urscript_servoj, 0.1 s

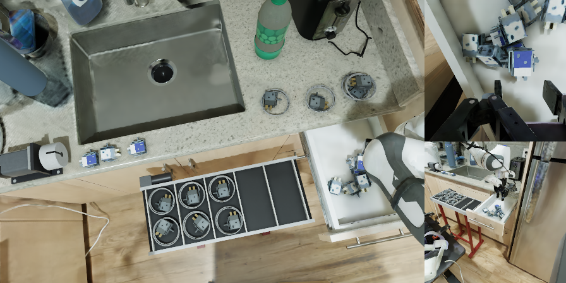R joints -26 31 5 -105 -5 137 -6, 604 -240 3, 1 -1 -100, 23 97 -1, 52. Camera 444 181 850, 26 5 -97, -4 -100 -6
servoj([-0.4589, 0.5400, 0.0862, -1.8361, -0.0876, 2.3871, -0.1090])
rq_move(103)

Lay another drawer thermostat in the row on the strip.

servoj([-0.4523, 0.5782, 0.0960, -1.7736, -0.0848, 2.3522, -0.1199])
rq_move(105)
